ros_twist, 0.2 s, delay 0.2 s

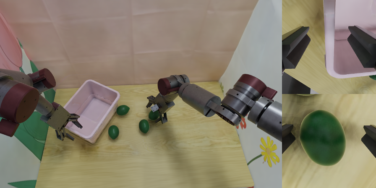R 508 -75 31, 13 28 -95, 89 39 24, 83. L 406 297 132, -3 -22 -98, 82 -56 10, 51. Camera 13 43 993, 55 -6 -83, -11 -99 0

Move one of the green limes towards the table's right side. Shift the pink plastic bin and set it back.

right_twist: {linear: {x: 0.007, y: -0.003, z: 0.004}, angular: {x: -0.01, y: 0.01, z: -0.01}}
right_gripper: {position: 0.031}
left_twist: {linear: {x: -0.002, y: -0.003, z: -0.002}, angular: {x: 0.00, y: 0.00, z: -0.01}}
left_gripper: {position: 0.000}
